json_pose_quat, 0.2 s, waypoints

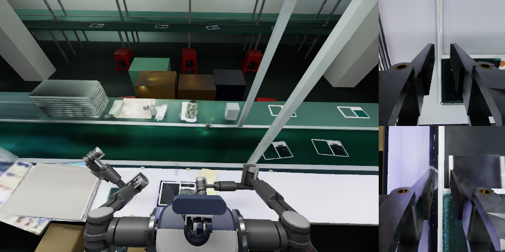R 204 115 35, 1 47 -88, 100 -2 0, 19. L 354 638 75, 1 -1 -100, 0 -100 1, 19. Camera -67 32 1263, 63 1 -77, 2 -100 1
{"right": {"position": [0.204, 0.115, 0.035], "rotation": [0.169, -0.694, -0.678, -0.175], "gripper": 0.019}, "left": {"position": [0.354, 0.638, 0.075], "rotation": [0.005, 1.000, 0.001, 0.004], "gripper": 0.019}}

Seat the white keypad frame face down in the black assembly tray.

{"right": {"position": [0.204, 0.116, 0.043], "rotation": [0.170, -0.693, -0.678, -0.175], "gripper": 0.021}, "left": {"position": [0.353, 0.637, 0.071], "rotation": [0.000, 1.000, 0.000, 0.003], "gripper": 0.021}}
